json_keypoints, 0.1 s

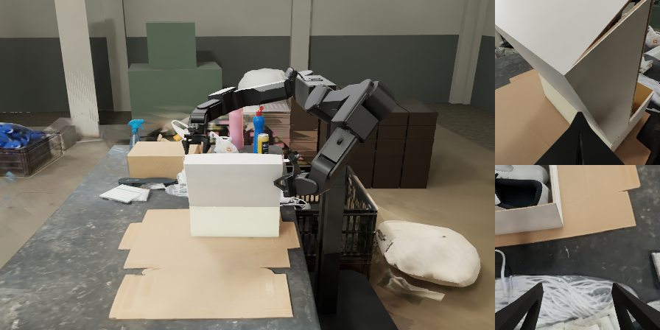R 514 45 198, 14 53 -83, 97 -25 0, 69. L 237 486 244, 65 -72 -24, -75 -66 -3, 0. Camera 484 1844 811, -10 -93 -34, -99 11 0
{"right": {"points": [496.8, -19.0, 298.5, 470.6, 56.1, 198.3, 556.5, 34.0, 198.6]}, "left": {"points": [159.3, 572.4, 272.9, 229.6, 479.0, 243.9, 244.6, 492.3, 244.5]}}

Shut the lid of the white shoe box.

{"right": {"points": [496.8, -18.8, 298.5, 470.1, 56.4, 198.3, 557.1, 34.2, 198.7]}, "left": {"points": [176.9, 542.1, 306.0, 233.5, 442.8, 268.2, 250.1, 453.9, 269.1]}}
